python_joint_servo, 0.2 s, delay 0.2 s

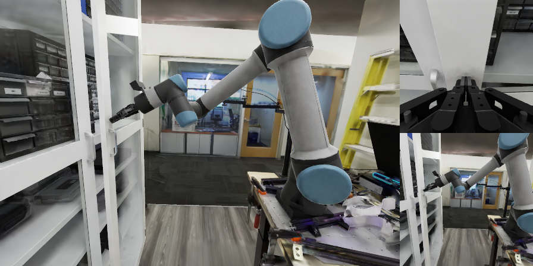R joints -202 -70 108 -185 -66 -15, 736 -40 76, 86 10 -51, 11 -99 0, 1. Camera 383 581 166, 3 -98 -20, -100 -5 5
arm.servo_j([-3.519, -1.218, 1.883, -3.222, -1.152, -0.259])
arm.gripper.move(0.001)

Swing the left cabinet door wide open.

arm.servo_j([-3.507, -1.202, 1.857, -3.219, -1.168, -0.246])
arm.gripper.move(0.000)
